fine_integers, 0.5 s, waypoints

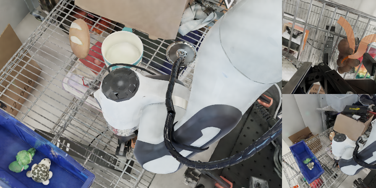R 551 178 13, 0 0 -100, -39 92 0, 64. Camera 378 373 866, 23 -35 -91, -83 -55 0
55124,17809,1332,-6300,30765,-44,6373

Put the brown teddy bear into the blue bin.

55121,17808,1330,-6300,30766,-44,976
